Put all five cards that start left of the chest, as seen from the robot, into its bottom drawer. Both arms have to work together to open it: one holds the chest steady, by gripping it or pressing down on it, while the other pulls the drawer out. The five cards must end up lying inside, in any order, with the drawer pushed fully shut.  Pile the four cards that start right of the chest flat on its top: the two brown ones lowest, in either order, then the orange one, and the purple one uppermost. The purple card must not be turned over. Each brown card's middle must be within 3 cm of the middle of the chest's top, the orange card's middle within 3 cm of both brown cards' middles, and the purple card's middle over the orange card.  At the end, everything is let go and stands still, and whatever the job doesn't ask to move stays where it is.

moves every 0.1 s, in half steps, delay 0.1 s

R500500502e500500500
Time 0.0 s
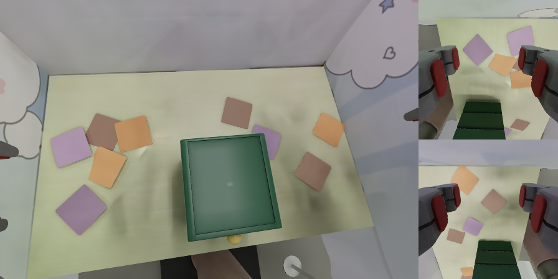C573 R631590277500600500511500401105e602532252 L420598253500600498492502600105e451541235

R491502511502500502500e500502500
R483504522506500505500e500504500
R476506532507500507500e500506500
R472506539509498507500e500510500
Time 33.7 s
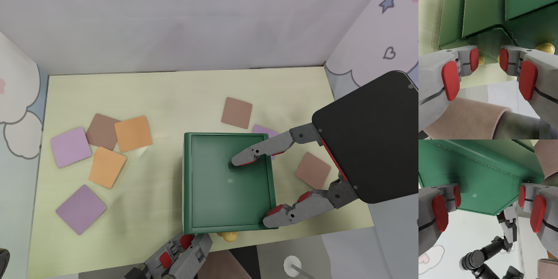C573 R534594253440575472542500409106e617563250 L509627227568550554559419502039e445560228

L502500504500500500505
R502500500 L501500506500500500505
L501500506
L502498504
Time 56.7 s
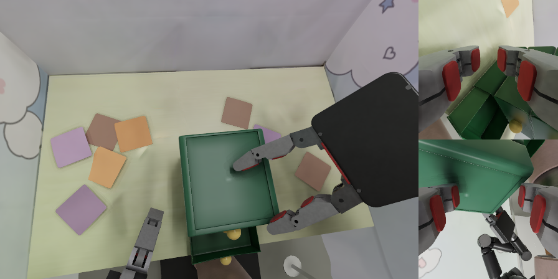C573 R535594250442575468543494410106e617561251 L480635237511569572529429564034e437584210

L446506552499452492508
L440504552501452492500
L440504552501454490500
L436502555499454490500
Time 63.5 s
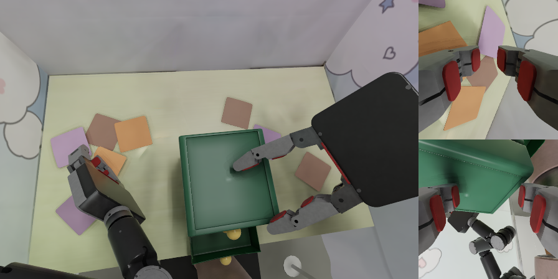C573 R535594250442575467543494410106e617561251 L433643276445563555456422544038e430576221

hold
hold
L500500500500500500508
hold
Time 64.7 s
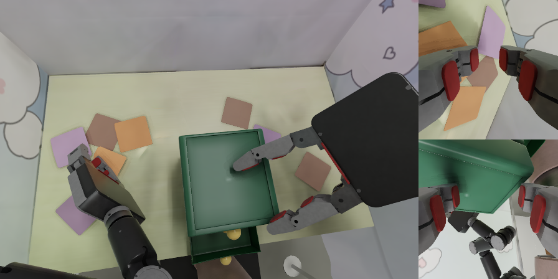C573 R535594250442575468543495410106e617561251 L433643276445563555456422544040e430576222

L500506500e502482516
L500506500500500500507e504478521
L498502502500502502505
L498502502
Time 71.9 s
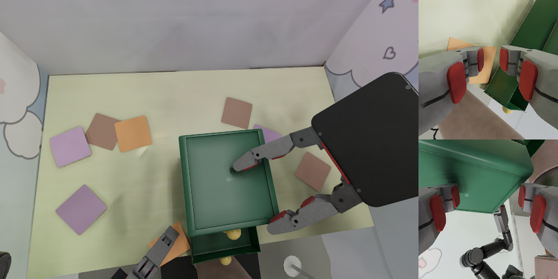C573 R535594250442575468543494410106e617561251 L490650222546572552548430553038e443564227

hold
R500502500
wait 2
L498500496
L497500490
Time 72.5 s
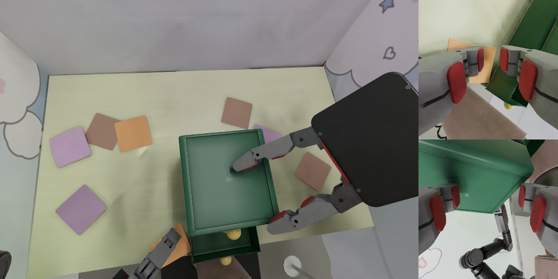C573 R535594250442575468543494410106e617561251 L491650221547572551549431552038e444563227

L496502481
L496502477
L496500477
L494500477
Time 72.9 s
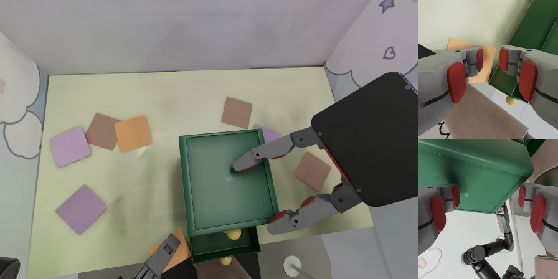C573 R535594250442575468543494410106e617561251 L491649217547572551549430552039e444567224

L496502481
L498502486
R502500498 L499498494e486506496
L498496498e486500502
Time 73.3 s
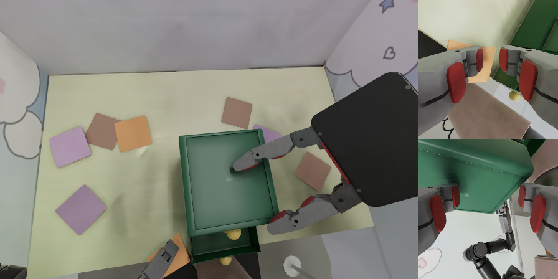C573 R535594250442575468543494410106e617561251 L490649214547572551549431553039e444571221

L498484500
R500502500 L500474500
L500480496510498503500
L503486494519496506505
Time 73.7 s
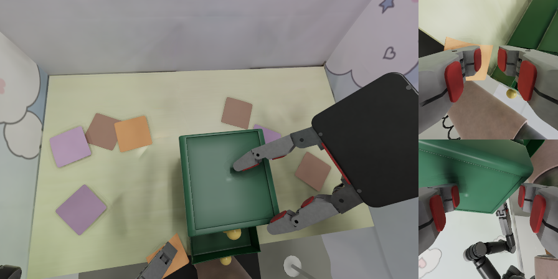C573 R535594250442575468543494410106e617561251 L489646214546572552550430552039e443573219

L513488473518492498500
L523488456519488492500
L531494441516488484500
L533496433513490477508
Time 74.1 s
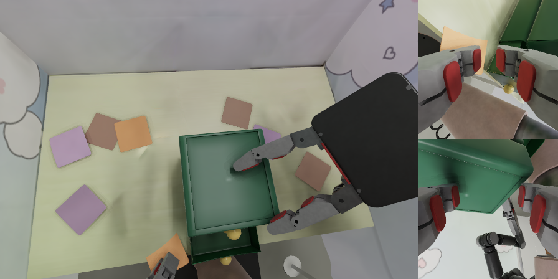C573 R535594250442575468543494410106e617561251 L492643208544561565545422544037e446587200

L526502443513492477500
L522506450513492477500
L508518461510490481500
L499526468506488485506
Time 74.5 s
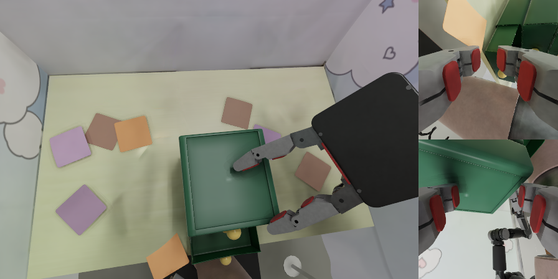C573 R535594250442575468543494410106e617561251 L497644197549546574527411538038e446593181

L490532477505486487500
L483536486507486489500e477504435
L479530492509488495500
L476520497510488499507
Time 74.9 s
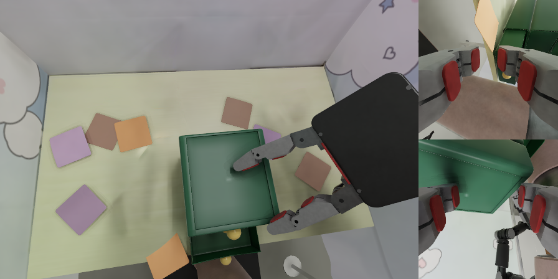C573 R535594250442575468543494410106e617561251 L495651193545538581515407535039e443595167

L484510502510492501500
L490506501508496503500
L494504501
L498500498500500500506
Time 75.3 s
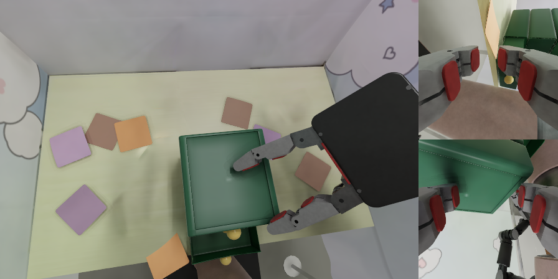C573 R535594250442575468543494410106e617561251 L492654193540532586514405529040e442594159

hold
hold
L500500502500500500508
hold
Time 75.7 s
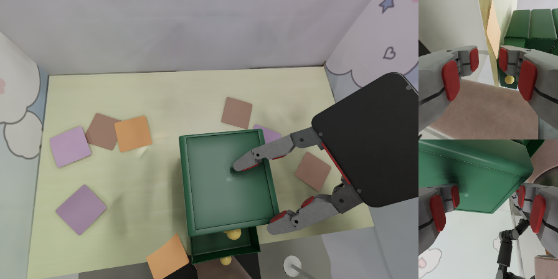C573 R535594250442575468543494410106e617561251 L492654193540533585514406530041e442594158

hold
hold
L500500500500500500507
hold
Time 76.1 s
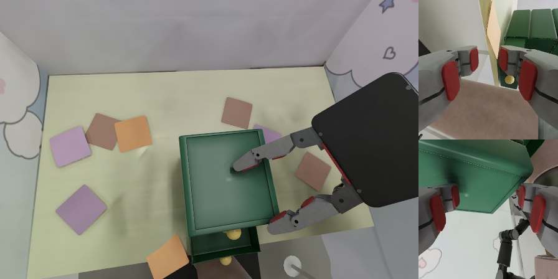C573 R535594250442575468543494410106e617561251 L492654193540533585514406530041e442594158

hold
L500500500500500500505
L500500500500500500507
hold
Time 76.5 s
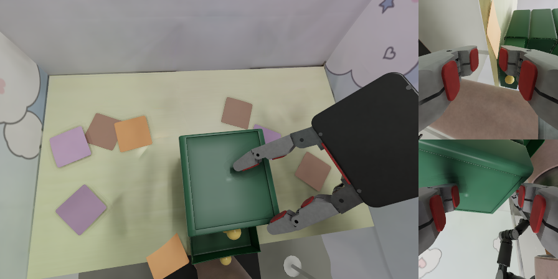C573 R535594250442575468543494410106e617561251 L492654193540533585514406530039e442594158

hold
L500500500500500500507
L500500500500500500505
hold
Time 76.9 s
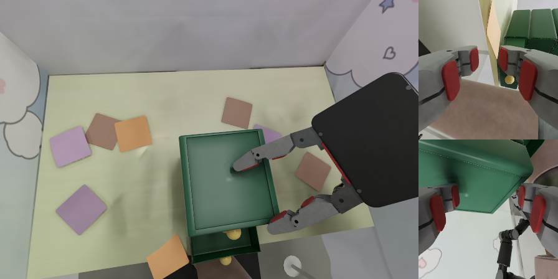C573 R535594250442575468543494410106e617561251 L492654193540533585514406530038e442594158

hold
L500500500500500500508
hold
hold
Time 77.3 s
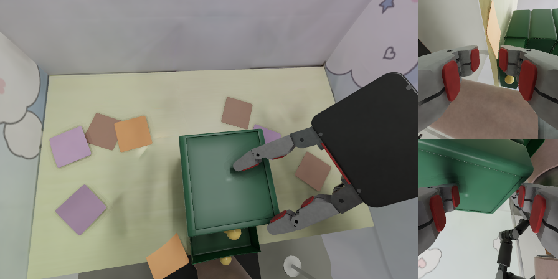C573 R535594250442575468543494410106e617561251 L492654193540533585514406530037e442594158

hold
L500500500500500500507
hold
hold
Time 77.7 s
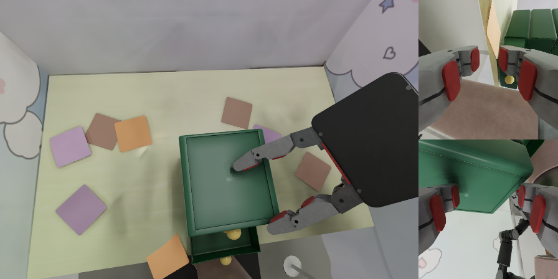C573 R535594250442575468543494410106e617561251 L492654193540533585514406530036e442594158

L500500500500500500505
L500500500500500500505
hold
hold
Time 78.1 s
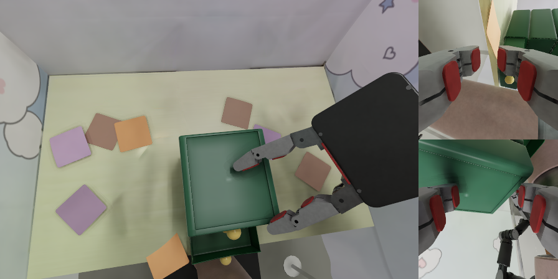C573 R535594250442575468543494410106e617561251 L492654193540533585514406530034e442594158

L500500500500500500508
hold
hold
hold
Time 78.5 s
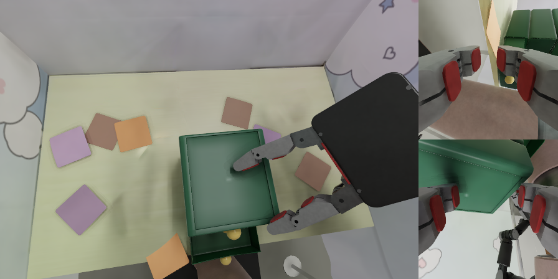C573 R535594250442575468543494410106e617561251 L492654193540533585514406530034e442594158

L500500500500500500507
hold
hold
L500500500500500500507
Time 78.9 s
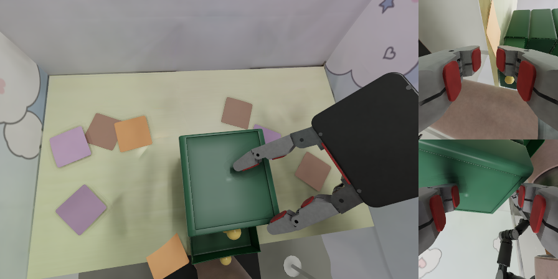C573 R535594250442575468543494410106e617561251 L492654193540533585514406530036e442594158

L500500500500500500505
hold
hold
L500500500500500500508
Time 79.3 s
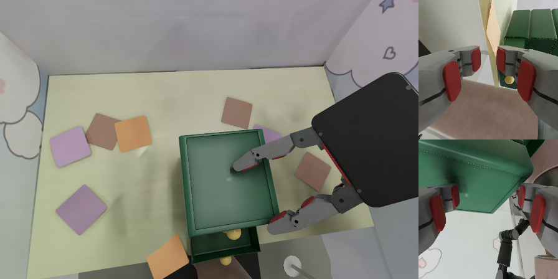C573 R535594250442575468543494410106e617561251 L492654193540533585514406530037e442594158

hold
hold
hold
L500500500500500500506
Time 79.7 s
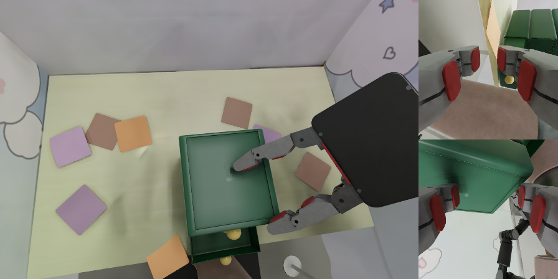C573 R535594250442575468543494410106e617561251 L492654193540533585514406530039e442594158

hold
hold
L500500500500500500507
L500500500500500500506
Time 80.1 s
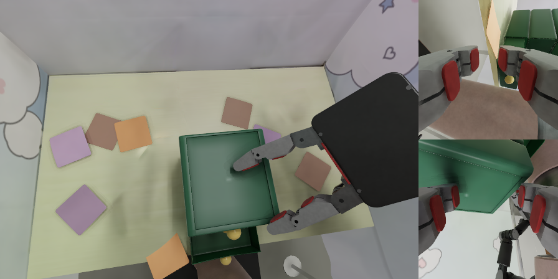C573 R535594250442575468543494410106e617561251 L492654193540533585514406530041e442594158

hold
hold
L500500500500500500508
hold
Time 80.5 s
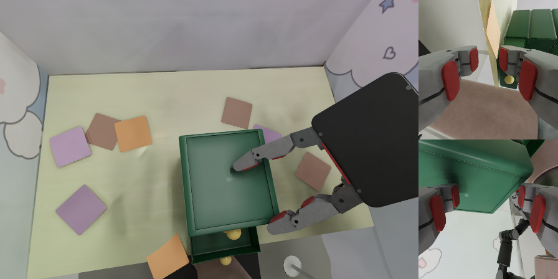C573 R535594250442575468543494410106e617561251 L492654193540533585514406530041e442594158

hold
hold
L500500500500500500507
hold
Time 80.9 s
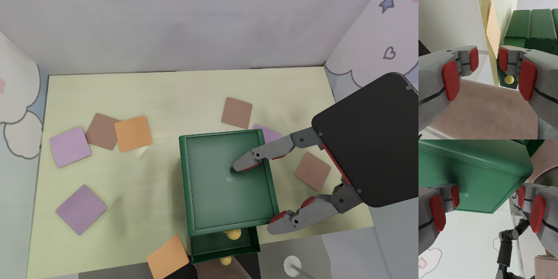C573 R535594250442575468543494410106e617561251 L492654193540533585514406530040e442594158

hold
L500500500500500500505
L500500500500500500505
hold
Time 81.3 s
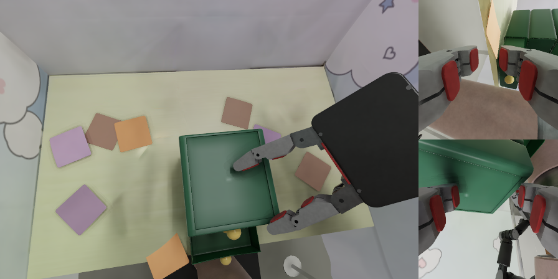C573 R535594250442575468543494410106e617561251 L492654193540533585514406530040e442594158

hold
L500500500500500500508
L500500500500500500505
hold
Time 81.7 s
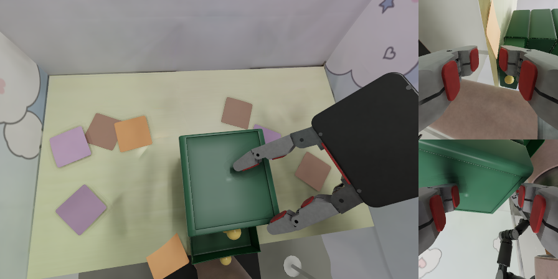C573 R535594250442575468543494410106e617561251 L492654193540533585514406530038e442594158

hold
L500500500500500500508
hold
hold
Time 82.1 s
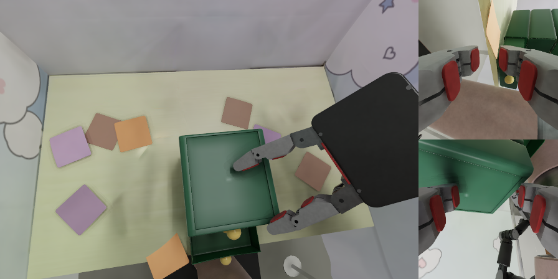C573 R535594250442575468543494410106e617561251 L492654193540533585514406530036e442594158

hold
L500500500500500500505
hold
hold
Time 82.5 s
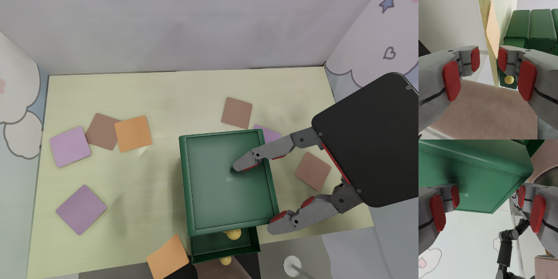C573 R535594250442575468543494410106e617561251 L492654193540533585514406530035e442594158

L500500500500500500507
hold
hold
L501500510504500498500
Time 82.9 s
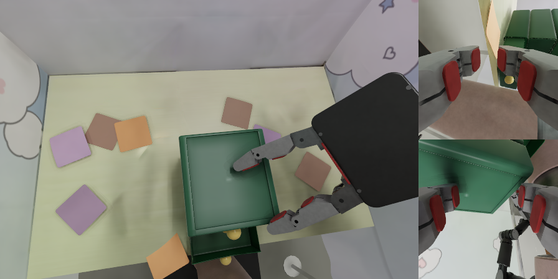C573 R535594250442575468543494410106e617561251 L492654193540533585514406530034e441594158

L502500522506500497508
L503500532508500497500
L502500540509498495500
L500498534508498497500
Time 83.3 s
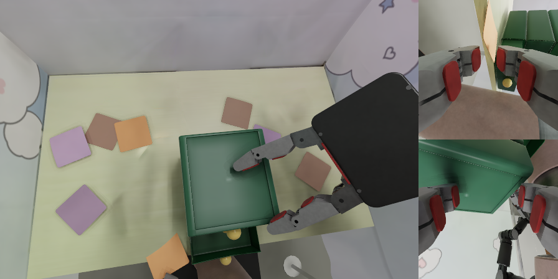C573 R535594250442575468543494410106e617561251 L493654198541528587512404525033e441594159

L501500526506500499507
L500500514502500498482
L500498504502500500484
L500498500500500500491
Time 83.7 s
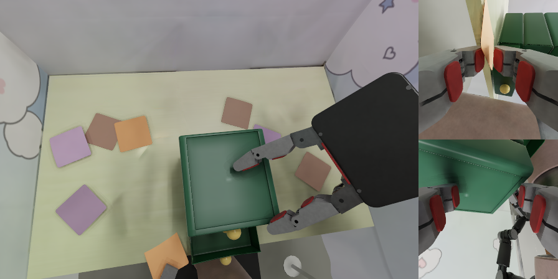C573 R535594250442575468543494410106e617561251 L493654203541524588510403521019e441594160

L500498500500500500492
L500496500500500500506
hold
L500492502
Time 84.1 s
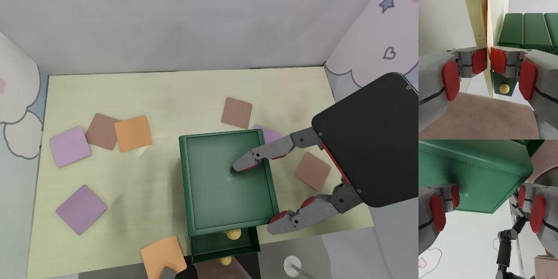C573 R535594250442575468543494410106e617561251 L492653202541524588510403522007e441594161

L498484504500500500506
L498476504500496500500
L497472508498492502500
L497478508498492502500
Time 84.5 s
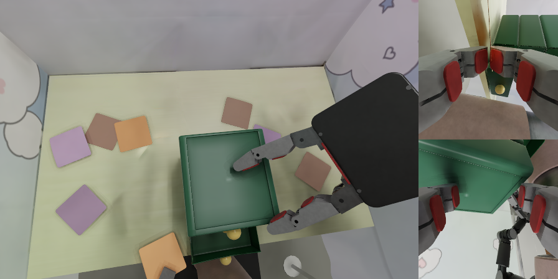C573 R535594250442575468543494410106e617561251 L492649203539525589510403523009e442595163

L497482506498494500500
L500490504
hold
hold
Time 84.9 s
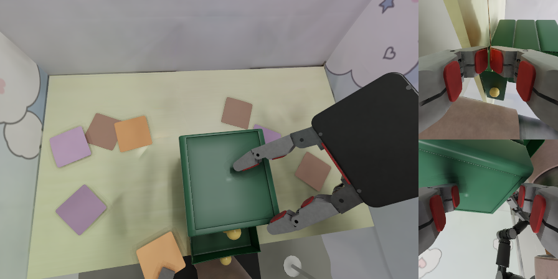C573 R535594250442575468543494410106e617561251 L491646204536526590509403524009e443595165

hold
L500488500502502500500
L500478498504506500500
L500462498503506490500
L500446498502504482500
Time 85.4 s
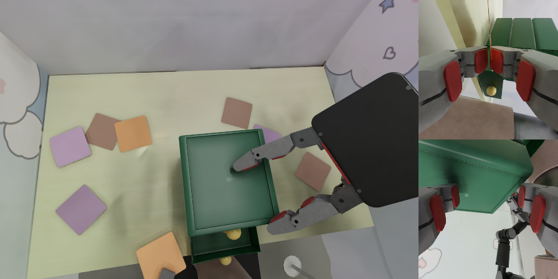C573 R535594250442575468543494410106e617561251 L492642204538523589508403522009e443595167

L516442500495504469500
L532444499488506459500
L548452505482516464500
L561458509477524469500
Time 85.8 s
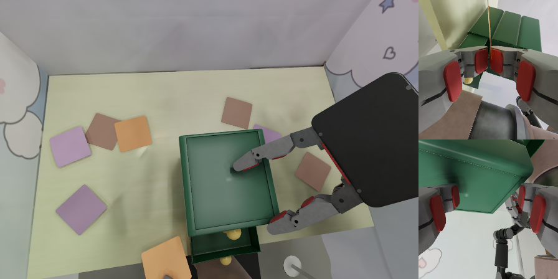C573 R535594250442575468543494410106e617561251 L497631204548518586486405528009e443595173

L553466512480524484500
L543476511480522496500
L535484510483522506500
L529488511485522512500
